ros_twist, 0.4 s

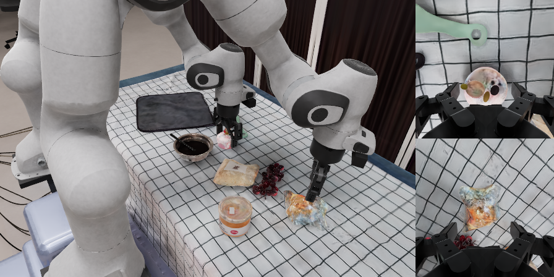R 493 -369 113, -7 7 -100, -81 -59 1, 85. L 502 16 24, -1 0 -100, -4 -100 0, 85. Camera -56 -743 701, 43 69 -58, 84 -54 0

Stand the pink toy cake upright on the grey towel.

right_twist: {linear: {x: 0.000, y: -0.001, z: 0.000}, angular: {x: 0.00, y: 0.00, z: 0.00}}
right_gripper: {position: 0.085}
left_twist: {linear: {x: 0.000, y: 0.001, z: 0.000}, angular: {x: 0.00, y: 0.00, z: 0.00}}
left_gripper: {position: 0.085}
